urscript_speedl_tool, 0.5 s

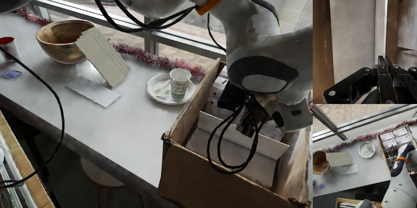R 258 459 406, -4 95 29, 48 -24 84, 4. Camera 603, 2 68 74, 100 -2 0

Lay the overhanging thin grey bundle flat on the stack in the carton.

speedl(in_tool([-0.002, -0.009, 0.009, -0.01, -0.02, 0.01]), a=5)
rq_move(138)
